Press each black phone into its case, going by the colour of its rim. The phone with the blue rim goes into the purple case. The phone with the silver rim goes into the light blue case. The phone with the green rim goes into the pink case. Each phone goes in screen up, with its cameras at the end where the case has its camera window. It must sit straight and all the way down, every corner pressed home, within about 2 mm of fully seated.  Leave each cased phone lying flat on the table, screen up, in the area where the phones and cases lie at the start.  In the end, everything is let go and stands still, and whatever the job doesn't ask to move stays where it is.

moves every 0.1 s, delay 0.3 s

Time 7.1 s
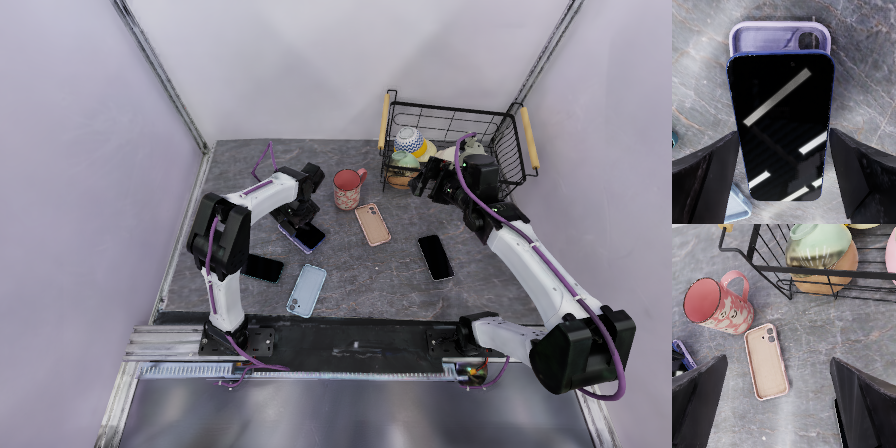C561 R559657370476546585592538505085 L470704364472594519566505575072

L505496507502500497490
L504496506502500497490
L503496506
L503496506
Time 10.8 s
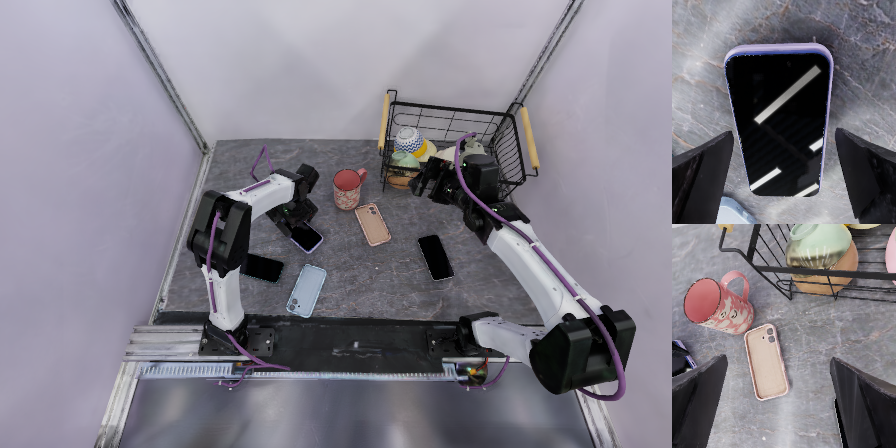C561 R559657370476546585592538505085 L467709365474595519569505572082

L500495500
L500491500
L500490500
L501488500
L501488501
L502488503
L502488504
L502488504
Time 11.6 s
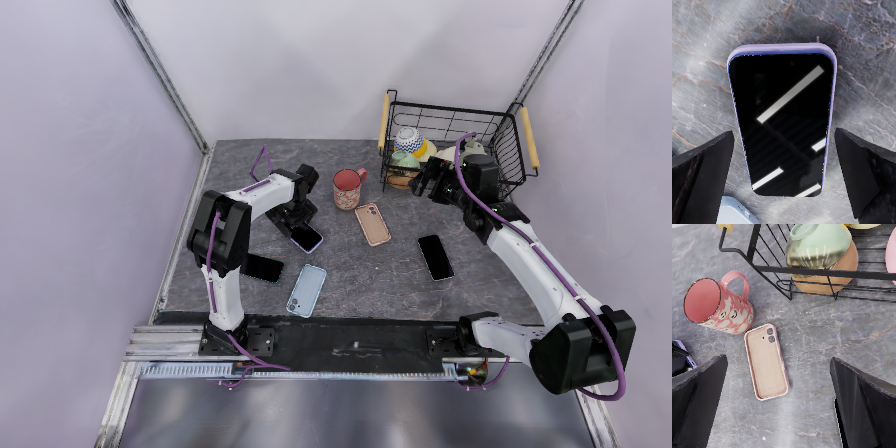C561 R559657370476546585592538505085 L466709365473595518569506572081

L503488505
L503488505
L502489505
L502491504
L501494502
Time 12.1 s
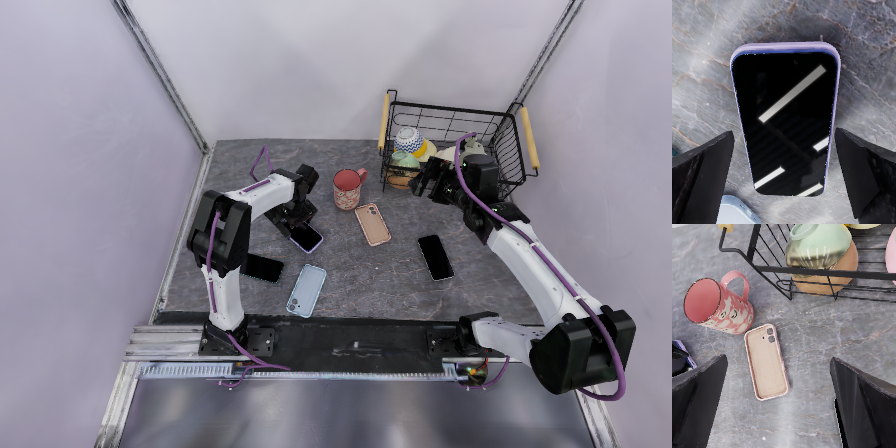C561 R559657370476546585592538505085 L466708364473595517569507572081

L501497501
hold
hold
hold
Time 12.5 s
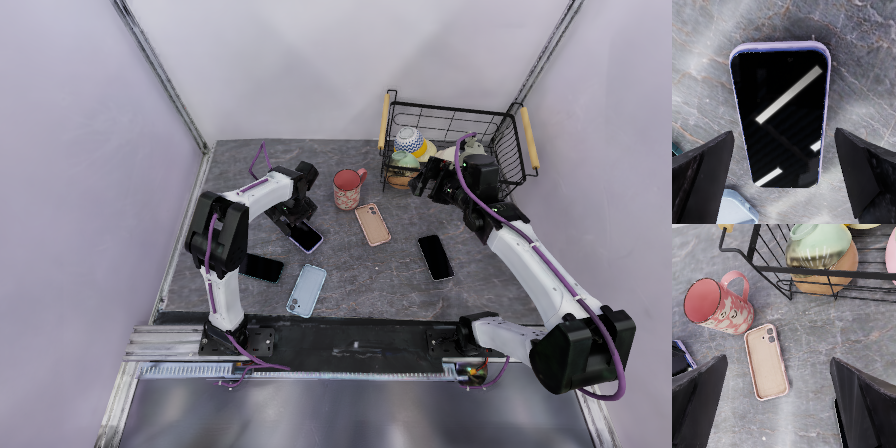C561 R559657370476546585592538505085 L467706365474595519569505572081

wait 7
L502500497502500500460
L504499493504500500460
L503505493504500500460
L501511494503500500487
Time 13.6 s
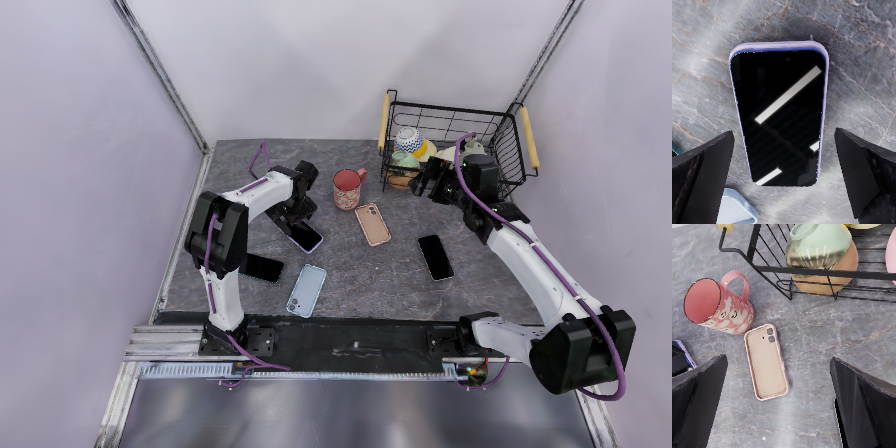C561 R559657370476546585592538505085 L467705366474595519569504572076

L501516496503499501492
L500520497
L499522496
L499522495
